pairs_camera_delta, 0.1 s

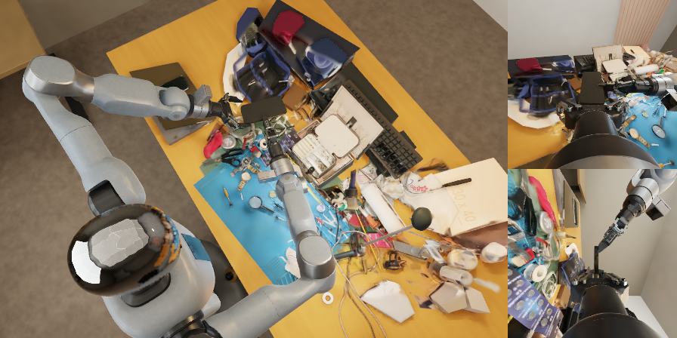R 37 -191 1338, -28 -90 35, -2 -36 -93, 12. L -26 -203 1339, 76 1 65, 28 90 -34, 103. Camera 1352, 0 -35 -94

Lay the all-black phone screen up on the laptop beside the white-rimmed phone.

R: position x=-2 y=+0 z=-1 rotation rx=+0.3 ry=-0.2 rz=-0.1 grip=-12 | L: position x=+0 y=+0 z=+0 rotation rx=+0.0 ry=-0.1 rz=+0.0 grip=+1
